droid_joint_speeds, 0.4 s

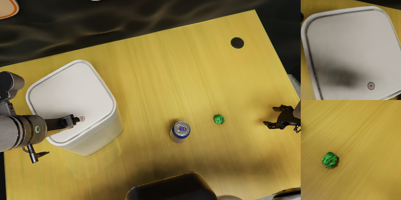R joints -9 81 -56 -69 -104 -90 100, 245 -485 99, 41 28 -87, 60 -80 3, 64. L joints -65 -42 97 103 67 98 -250, 308 168 382, 24 -24 -94, 7 -96 26, 0. Camera 114 11 977, 33 -8 -94, -25 -97 0

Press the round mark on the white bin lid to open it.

[0.07, 0.04, -0.13, -0.15, -0.08, -0.02, 0.05, 0.00, 0.00, -0.10, 0.04, -0.01, 0.10, -0.02, 0.19, 1.00]
